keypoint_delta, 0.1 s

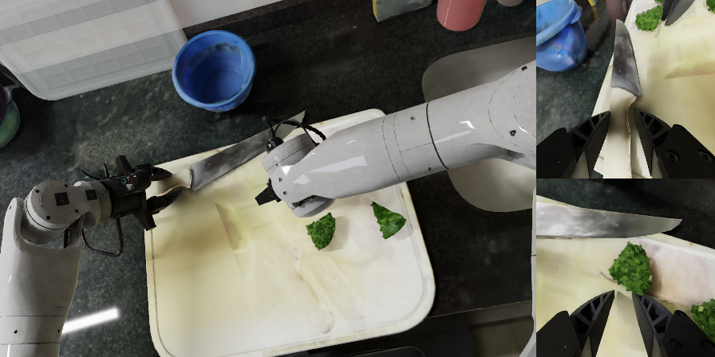R -95 850 293, -16 94 30, 88 -1 48, 27. L -338 846 307, 50 76 42, 41 21 -88, 39. Camera 870, -16 93 34, 99 17 0

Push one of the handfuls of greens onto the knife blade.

R496499516504500503496500498 L500500500484492534516509466
